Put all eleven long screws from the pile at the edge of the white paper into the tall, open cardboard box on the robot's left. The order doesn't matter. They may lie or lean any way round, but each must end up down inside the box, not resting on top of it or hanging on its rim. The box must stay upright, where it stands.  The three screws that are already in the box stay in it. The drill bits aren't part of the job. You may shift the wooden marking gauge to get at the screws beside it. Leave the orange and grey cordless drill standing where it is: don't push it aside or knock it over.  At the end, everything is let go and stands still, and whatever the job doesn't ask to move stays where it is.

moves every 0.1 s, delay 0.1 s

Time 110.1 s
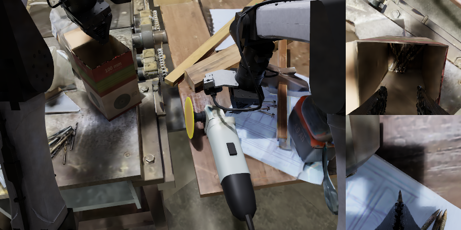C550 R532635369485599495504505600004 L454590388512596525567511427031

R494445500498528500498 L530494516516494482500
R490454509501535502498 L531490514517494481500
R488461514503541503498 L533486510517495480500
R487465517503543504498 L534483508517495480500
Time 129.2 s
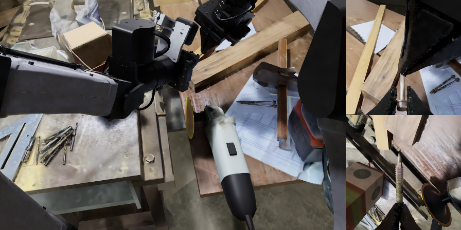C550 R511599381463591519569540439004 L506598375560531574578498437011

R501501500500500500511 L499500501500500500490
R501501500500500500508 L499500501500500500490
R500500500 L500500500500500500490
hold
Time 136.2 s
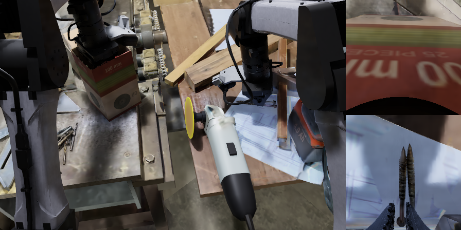C550 R549637376522598497522499598014 L449616386500600501565501424022

R500510495 L500497502
R500505497 L500497501
R500504497 L500497501
R501504497 L500497500
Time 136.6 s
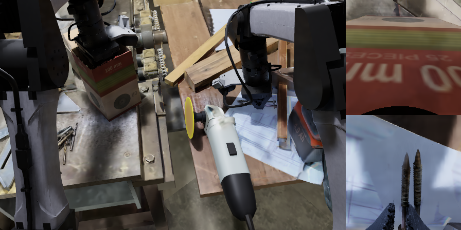C550 R549639375522597495522500598014 L449617387500600502565501424022

R501504497 L500497500
R500504497 L500497500
R500504497 L500497500
R500504497 L500497500
R501504497 L500498500
R501504497
R501504497
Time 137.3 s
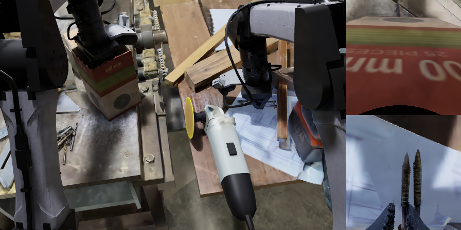C550 R549639375522597495522500598014 L449616387500600503565502424022

R500504497
R500505497
R500505497
R500505497499500500494 L500494495497500500500
R501505497499500500494 L500488490495500500500
R500505497499500500491 L500477488495501500500
R500505497499500500495 L501470488495501499500
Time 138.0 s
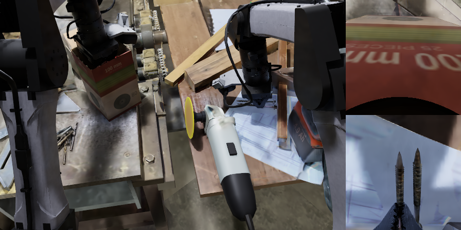C550 R549639375523597495522500598005 L449614386500600502565502424022

R495501495498501500500 L504463493501500495500
R491498492497502500500 L507460497505499492500
R486489489494501499500 L512458502511497488500
R479480485492500499497 L516452508517496485500
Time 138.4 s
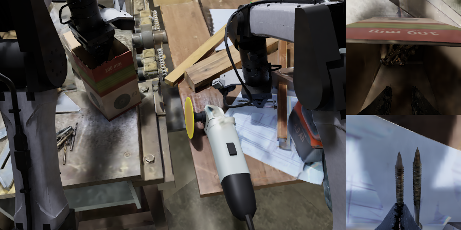C550 R549639375523597494522501597004 L450604387502600507564504424022

R479465485492502499497 L521456515521494483509
R484451486494505498497 L525465521524493482509
R486445490499514501497 L529479521521492481505
R486446491502522504497 L532485520520492480500
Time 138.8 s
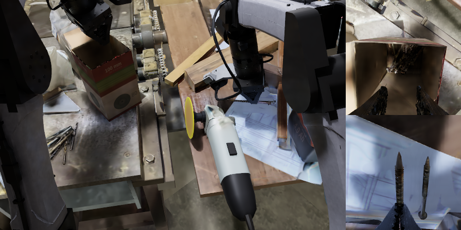C550 R543630374524597490523504597004 L454591387513596526567510427030

R478462499507530510497 L534485518519492479500
R469474508511536516498 L536481514519493479500
R466483510512540518498 L538477512519495478500
R466482512512542519498 L538476511520496477500
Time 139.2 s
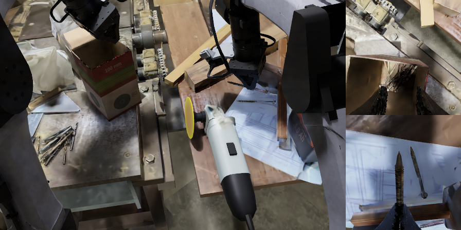C550 R540622374516598491547500588004 L461590387524589540574510433030

R466478515512543519498 L538478510520496477500
R467474517512544519498 L538480510521497478500
R467469518512544520498 L540479512523498478500
R468465519511544520498 L541478513524498478500
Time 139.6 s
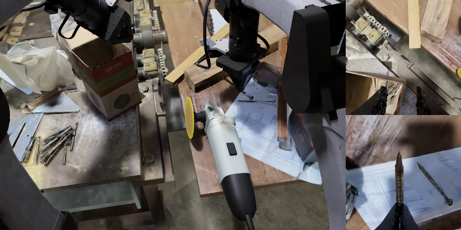C550 R533622374502600491577504563004 L469588384535577553578508437030

R467460520510544521498 L543478515526498479500
R467455519510544521498 L544477516527498480500
R468450520509544522498 L544477513528498480500
R468447520508544522498 L542476510527498479500
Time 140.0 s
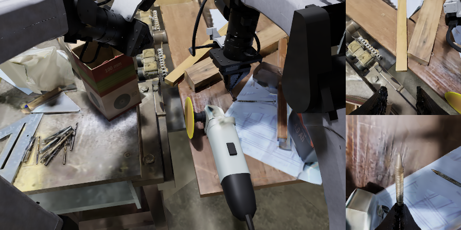C550 R526621375488599493595513528004 L481590381545562565579507439030

R469445519506543523498 L538475503526497479500
R469445518504543524498 L535472498525498478500
R471444518502542524498 L531470492524498477500
R473443517501542523498 L528469488524499477500
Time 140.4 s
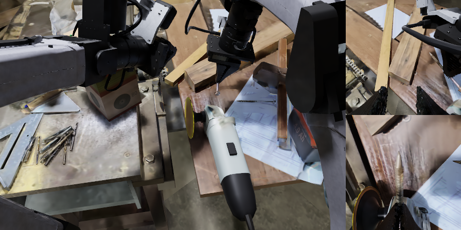C550 R519616376474596498596526487004 L493593376554544572578505438030

R471440516499538526498 L526478494518499481500
R468436517499535529498 L526487502512499485500
R478441515502528522498 L521492513507498490500
R490447514504523514498 L518504519502498494500
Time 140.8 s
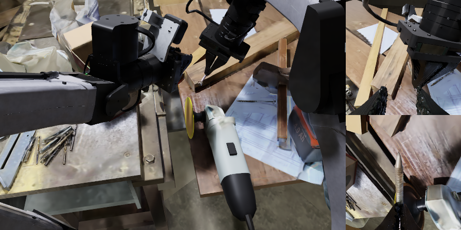C550 R513611377459591501580536452004 L501593371560529575577503437030

R496453512507515509498 L513515518497498497500
R497457512509510508498 L513514515496499498500
R497459512511506507498 L511501513499499497500
R496460511511504507498 L510492513501499496500
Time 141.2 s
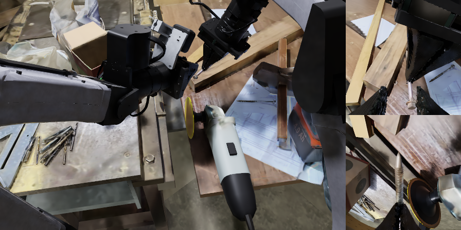C550 R512608377457590502571536440004 L503601372559534573577500437030

R496461511512503507498 L508489513502499495500
R496461511512502507498 L507490512502499496500
R496464510511501506498 L507492511502499496500
R497474507508501505498 L507492511502499496500
